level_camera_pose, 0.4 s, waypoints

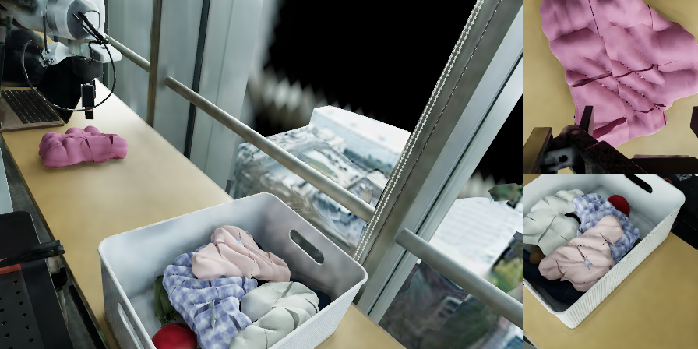R -420 424 928, 0 100 2, -39 -2 92, 88. Camera 554, 11 48 87, 97 -22 0
R395606482500600502461498592088

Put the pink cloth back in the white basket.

R395626486500599510443491582088
